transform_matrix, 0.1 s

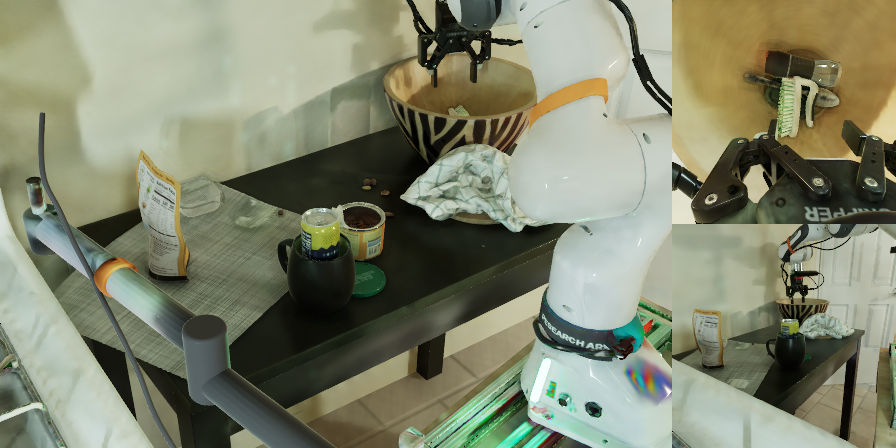R 601 -448 140, -10 3 -99, 52 85 -3, 77. Camera -423 842 855, 61 -58 -54, -69 -73 0
matrix: -0.849 0.518 -0.102 0.601 0.518 0.855 0.026 -0.448 0.101 -0.031 -0.994 0.140; gripper: 0.077

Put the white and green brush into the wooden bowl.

matrix: -0.848 0.515 -0.120 0.595 0.518 0.855 0.010 -0.449 0.108 -0.054 -0.993 0.165; gripper: 0.076
